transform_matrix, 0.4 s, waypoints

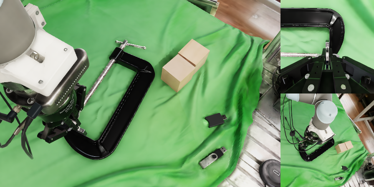R 601 -126 63, 1 2 -100, 26 -97 -2, 8. Camera 828 -164 563, -30 34 -89, 75 66 0
matrix: 0.967 0.256 0.012 0.601 0.255 -0.967 0.023 -0.126 0.018 -0.019 -1.000 0.063; gripper: 0.008

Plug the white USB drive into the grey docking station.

matrix: 0.967 0.256 0.014 0.600 0.255 -0.967 0.022 -0.126 0.019 -0.017 -1.000 0.061; gripper: 0.036
